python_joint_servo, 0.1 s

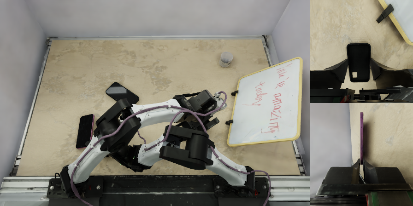R joints 77 135 72 43 24 83, 168 270 31, 59 74 -33, 0 -40 -92, 8. L joints -63 133 102 -26 -2 0, 260 -168 21, 26 -46 -85, -87 -49 -1, 75. Camera -157 11 957, 48 0 -88, 0 -100 0
right.servo_j([1.344, 2.357, 1.259, 0.758, 0.421, 1.456])
right.gripper.move(0.008)
left.servo_j([-1.094, 2.321, 1.781, -0.462, -0.028, -0.005])
left.gripper.move(0.075)

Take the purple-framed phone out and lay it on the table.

right.servo_j([1.344, 2.356, 1.259, 0.756, 0.422, 1.456])
right.gripper.move(0.000)
left.servo_j([-1.108, 2.319, 1.786, -0.437, -0.030, -0.029])
left.gripper.move(0.058)
